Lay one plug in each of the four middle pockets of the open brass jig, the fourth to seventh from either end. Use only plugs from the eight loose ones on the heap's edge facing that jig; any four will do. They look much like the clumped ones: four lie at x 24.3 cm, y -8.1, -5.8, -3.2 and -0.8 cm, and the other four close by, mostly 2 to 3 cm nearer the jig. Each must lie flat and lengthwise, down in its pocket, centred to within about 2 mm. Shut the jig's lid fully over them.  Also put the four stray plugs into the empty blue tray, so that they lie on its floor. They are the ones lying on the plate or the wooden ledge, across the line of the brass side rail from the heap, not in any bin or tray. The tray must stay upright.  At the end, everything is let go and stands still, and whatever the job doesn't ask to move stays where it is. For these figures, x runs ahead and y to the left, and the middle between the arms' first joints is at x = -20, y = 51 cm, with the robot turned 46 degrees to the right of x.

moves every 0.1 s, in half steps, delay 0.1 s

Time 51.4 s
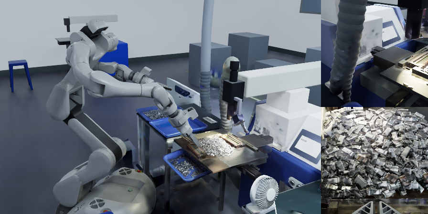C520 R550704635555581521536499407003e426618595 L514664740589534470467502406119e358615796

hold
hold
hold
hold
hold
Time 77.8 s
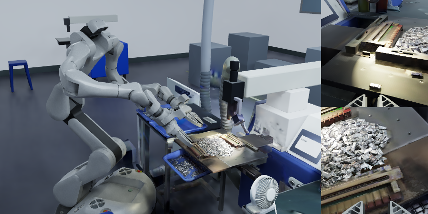C520 R538693617566574515507514401024e402614586 L561705704567541438431502428011e427658796

L459508556504500505500
L456512554
L456512559504502505500
L458510554504502505500
L459520551
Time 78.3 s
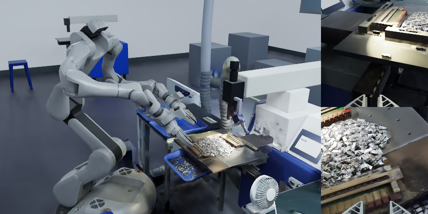C520 R538693617566574515507514401024e402614586 L552707719565546440431502427011e418653804

L459532551501502504500
L463536550
L473536537
L480536527
L484530521
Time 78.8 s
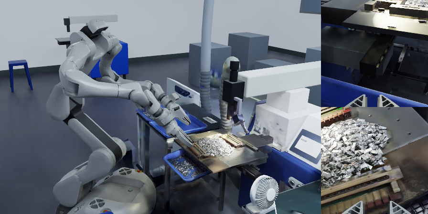C520 R538693617566574515507514401024e402614586 L546715730564547440431502428011e412650808

L487524516
L491518510
L493514509
L494512507
L494512507
